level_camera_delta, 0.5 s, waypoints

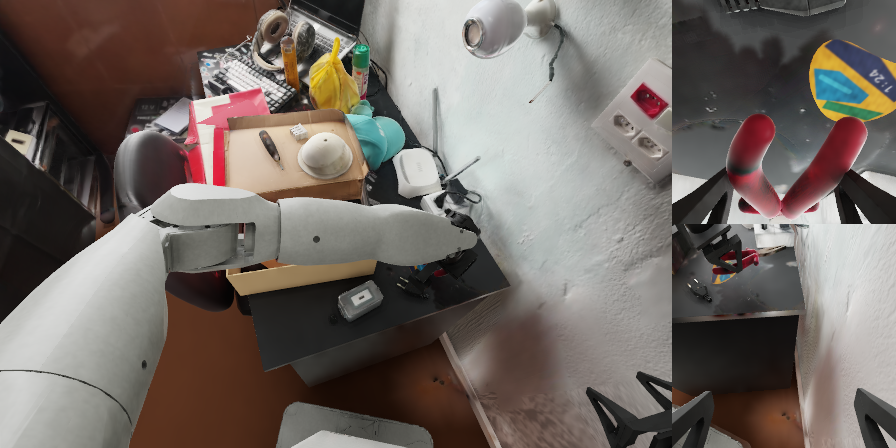R 444 578 45, -20 57 80, 97 1 23, 88. L 259 724 333, 22 95 20, -68 0 73, 61. Base. Head 10 59. Camera 790, 0 86 51, 100 0 0

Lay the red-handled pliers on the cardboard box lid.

R499500500500500500501 L501495503501500500459 B500500500
